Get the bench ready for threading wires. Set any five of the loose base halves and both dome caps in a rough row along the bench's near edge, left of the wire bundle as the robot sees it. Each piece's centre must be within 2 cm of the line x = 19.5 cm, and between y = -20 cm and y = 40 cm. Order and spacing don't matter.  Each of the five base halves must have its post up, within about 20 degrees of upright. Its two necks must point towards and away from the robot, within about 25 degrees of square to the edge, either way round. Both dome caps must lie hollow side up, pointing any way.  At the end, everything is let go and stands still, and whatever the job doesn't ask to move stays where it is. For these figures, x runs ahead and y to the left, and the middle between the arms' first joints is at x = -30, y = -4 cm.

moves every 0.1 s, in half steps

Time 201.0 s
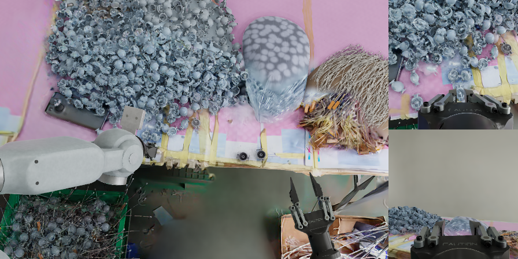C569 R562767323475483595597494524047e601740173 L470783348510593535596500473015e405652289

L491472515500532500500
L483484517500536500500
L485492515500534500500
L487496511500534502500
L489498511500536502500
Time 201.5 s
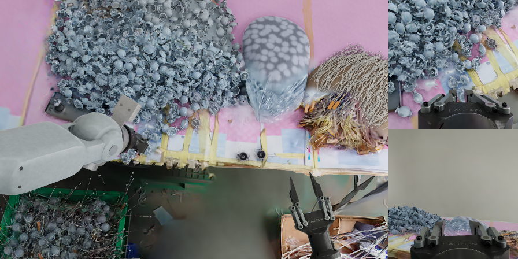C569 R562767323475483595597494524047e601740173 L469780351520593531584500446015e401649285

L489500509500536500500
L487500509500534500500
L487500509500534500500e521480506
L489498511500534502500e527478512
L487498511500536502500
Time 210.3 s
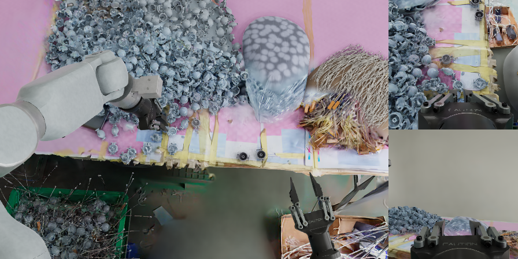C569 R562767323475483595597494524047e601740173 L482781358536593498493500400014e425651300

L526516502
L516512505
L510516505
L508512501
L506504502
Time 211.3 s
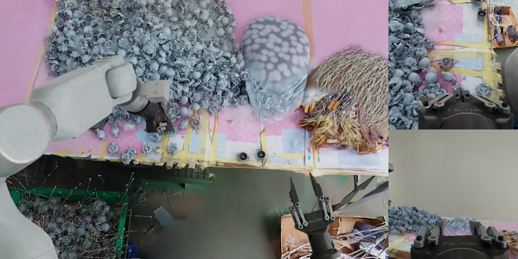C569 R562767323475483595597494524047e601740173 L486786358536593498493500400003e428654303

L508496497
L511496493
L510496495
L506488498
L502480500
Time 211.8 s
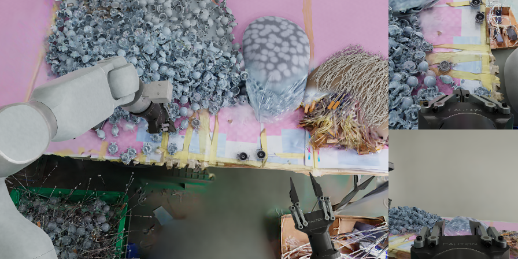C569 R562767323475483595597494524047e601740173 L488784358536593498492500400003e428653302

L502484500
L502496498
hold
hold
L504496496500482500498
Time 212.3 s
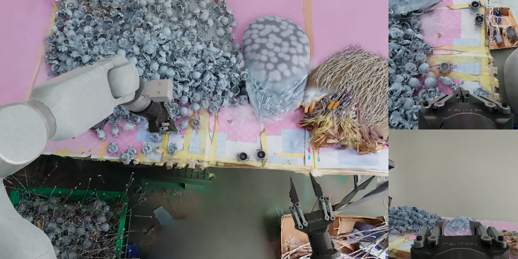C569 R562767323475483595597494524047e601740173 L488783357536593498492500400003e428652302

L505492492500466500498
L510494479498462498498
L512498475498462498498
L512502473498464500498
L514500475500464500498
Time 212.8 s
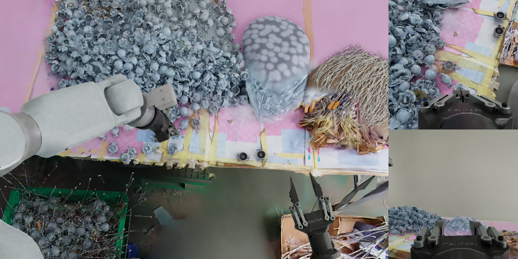C569 R562767323475483595597494524047e601740173 L490782355534593511530501405003e421649298

L514500475500464500498
L512500475500462498498
L512500477500462498498
L512500475498464500498
L514502475498464500498
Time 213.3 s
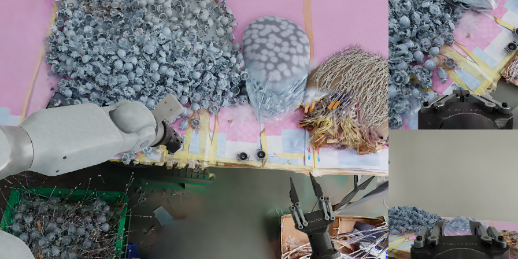C569 R562767323475483595597494524047e601740173 L492782351528593523562501422003e417649296

L512502477498464500498
L509502483500478500498e512492503
L509504489500488498498e516492505
L502512494500488500498
L499516492500486502498
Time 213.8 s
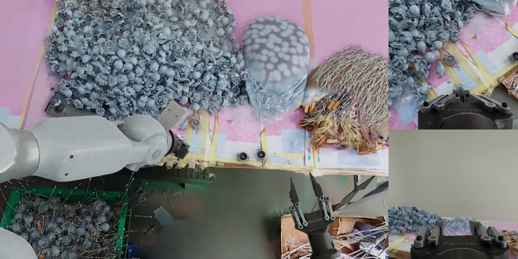C569 R562767323475483595597494524047e601740173 L493783348523593528576500435003e418650297

L503514490500488502498
L506508494
L504510498
L502506500
hold
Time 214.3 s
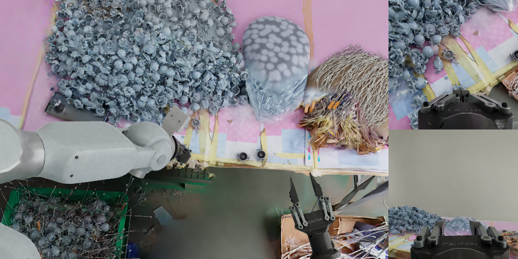C569 R562767323475483595597494524047e601740173 L494785346522593528579500438003e419651298

L500500504
hold
L500500504
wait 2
L500500502500500500514
L500500500500500500512
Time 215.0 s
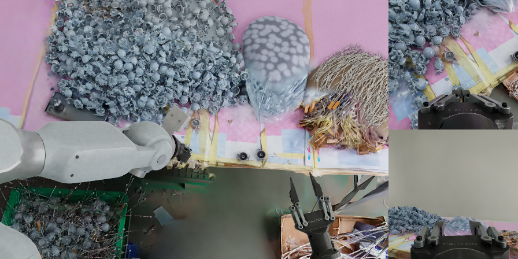C569 R562767323475483595597494524047e601740173 L494785347522593529579501438008e419651298

L500488500500500500509
L500474498
L506468520500508500500
L511474537500514498500
L505482536500510500500
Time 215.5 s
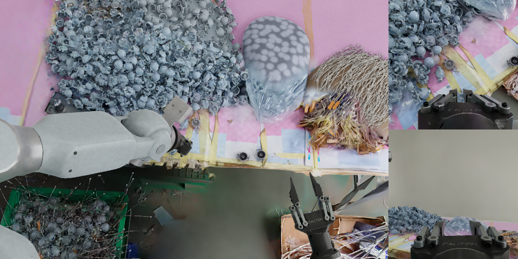C569 R562767323475483595597494524047e601740173 L495780351524593527575500434013e420648297

L505492534500512500500
L509498531500516500500
L505498536502514500500e529490510
L502500524500510500500e529486508
L498500520500508502500
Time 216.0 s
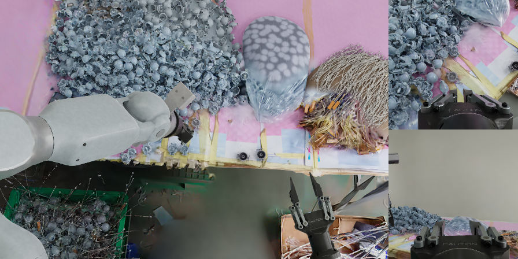C569 R562767323475483595597494524047e601740173 L498780356528593524567499425013e425647299

L498500520500508502500
L501500518500510502500
L499502516500508500500
L499504514500508500500e522492504
L497504514500508502500e527490506
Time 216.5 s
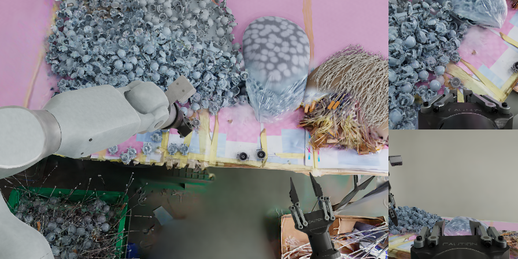C569 R562767323475483595597494524047e601740173 L499780360530593522560499420013e428647300

L497500512
L497498508
hold
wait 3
L509510511
L518518521
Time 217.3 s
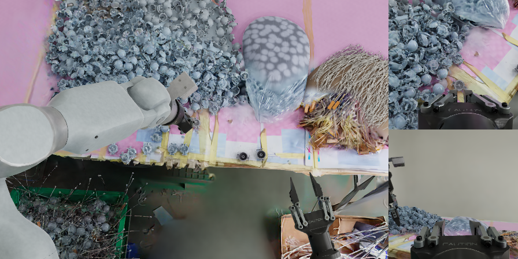C569 R562767323475483595597494524047e601740173 L499780363529593522559501419013e431647301

L515516515
L511514509
L511518507
L508514503
L504506504
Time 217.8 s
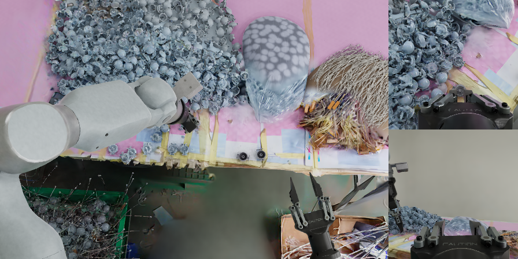C569 R562767323475483595597494524047e601740173 L501785365528593521559501419013e434651304

L504504502
L504504500500500498486
L504500500500500498486
L502498500500500498493
hold
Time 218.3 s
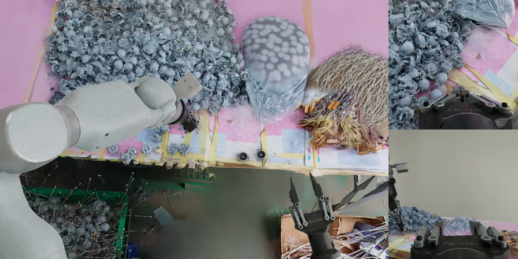C569 R562767323475483595597494524047e601740173 L502786365529593521559500419002e434651304

L500498494
L499498488
L497498490
L500490494
L500480498
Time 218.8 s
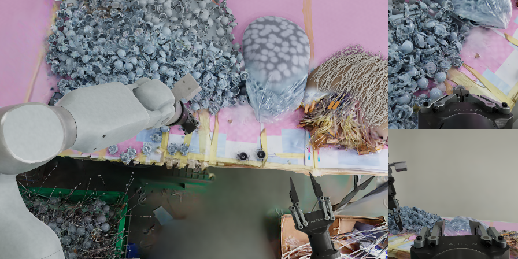C569 R562767323475483595597494524047e601740173 L501784364529593522559500419002e433651303

L500486498
L500496496
L500500494
L500500496
hold
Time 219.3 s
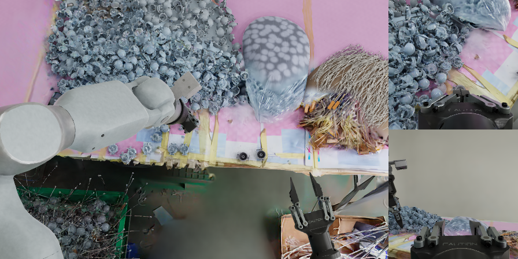C569 R562767323475483595597494524047e601740173 L501783364530593522559500419002e433649303

hold
L502496472500514500498
L504494446500528500498
L501498438498528500498
L500502446498522502498
L501502458500518502498
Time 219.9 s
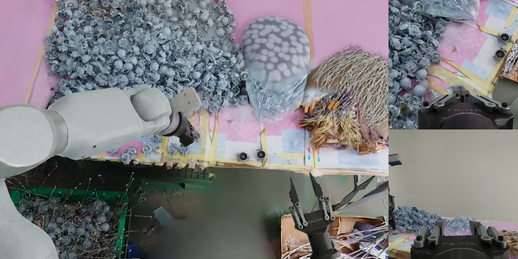C569 R562767323475483595597494524047e601740173 L502782354533593516543500410002e431646301

L501502468500514500498
L500508474500510500498e488504499
L498510480500508500498e488508499
L503510482498508500498
L503508484500508500498
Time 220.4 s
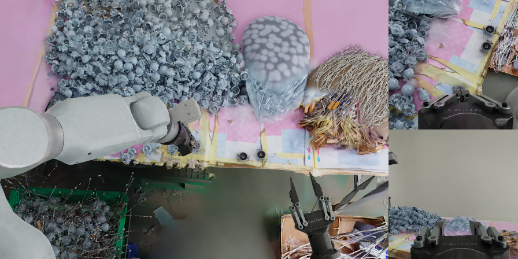C569 R562767323475483595597494524047e601740173 L502783347534593512533500406002e429646300

L501508488500506500498
L499510486500506500498
L499510492
L500512494
L498510498
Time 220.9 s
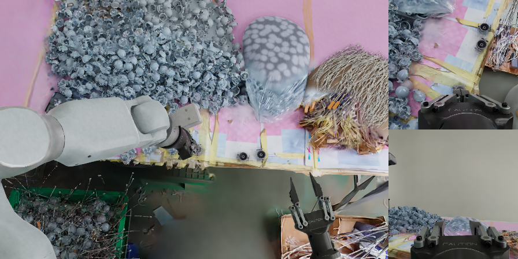C569 R562767323475483595597494524047e601740173 L503785345534593511530500405002e430647301

L498506500
hold
hold
L498502502500500500514
L498500502500500500512
L500486502500500500510
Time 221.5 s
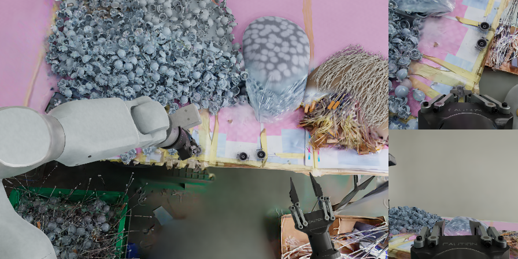C569 R562767323475483595597494524047e601740173 L502785346534593511530500405012e429646300

L500472500
L494444498500488498500
L490426495500476496500
L469442490502480496500
L446468480502488498500
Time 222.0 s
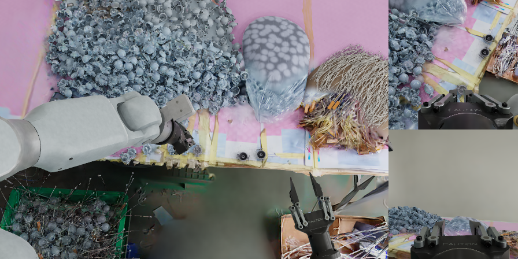C569 R562767323475483595597494524047e601740173 L498772346534592517542501409014e422639293

L428484478500488498500
L459488485500494498500
L459490487500494498500
L447486486500492498500
L429486486500488498500
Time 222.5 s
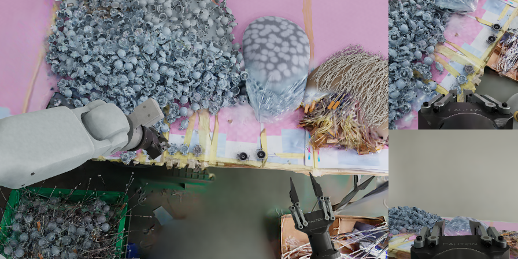C569 R562767323475483595597494524047e601740173 L483769343534592521549501413014e410636285

L459492485498494498500
L459492485498494498500
L443486487500492498500
L427486486500488498500
L459492487500492500500
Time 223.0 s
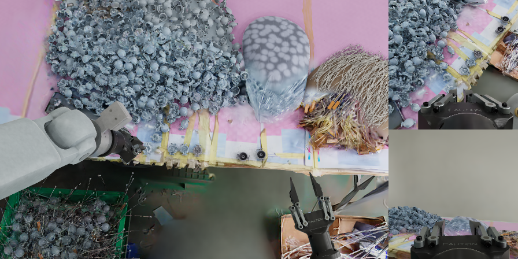C569 R562767323475483595597494524047e601740173 L470766341534591523555501417014e401634275

L459492485500494500500
L445486484500492498500
L433488485500488498500
L459492487500494498500
L469494486500496498500
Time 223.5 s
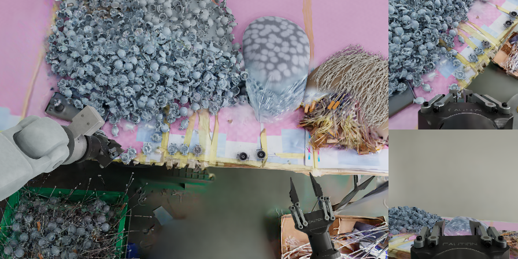C569 R562767323475483595597494524047e601740173 L456763339533591526561501421014e393634265

L467494489500494498500
L467494491500494498500
L475494492
L481496493498496500500
L483498493
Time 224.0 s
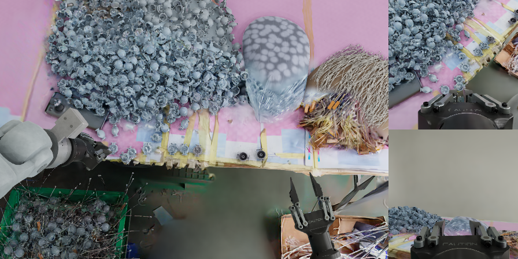C569 R562767323475483595597494524047e601740173 L450762337532591527564501423014e389634259

L486496495
L486496495500498498500
L486496495
L486498495e503490492
L494498498e508488499
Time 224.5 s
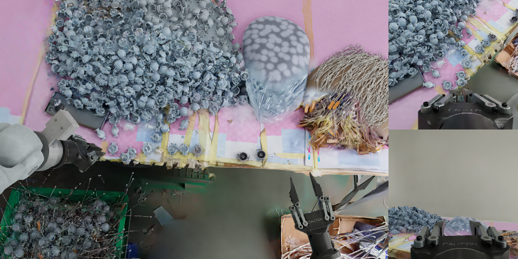C569 R562767323475483595597494524047e601740173 L446761336533590528565500424014e388634256

hold
hold
hold
hold
hold
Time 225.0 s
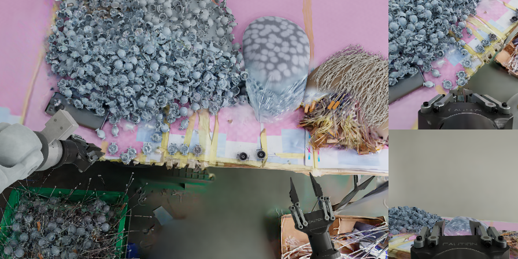C569 R562767323475483595597494524047e601740173 L446761336532591527565500424014e389633256

hold
hold
hold
hold
hold
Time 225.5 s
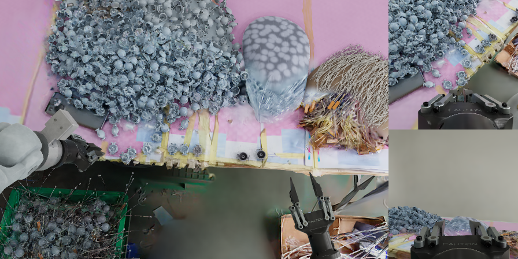C569 R562767323475483595597494524047e601740173 L446761336532590527565500424014e389633256

hold
hold
hold
hold
hold
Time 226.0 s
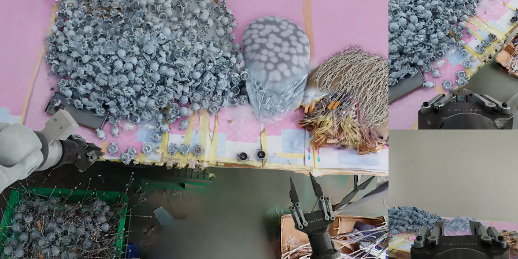C569 R562767323475483595597494524047e601740173 L446761336532590528565500424014e389633256

done
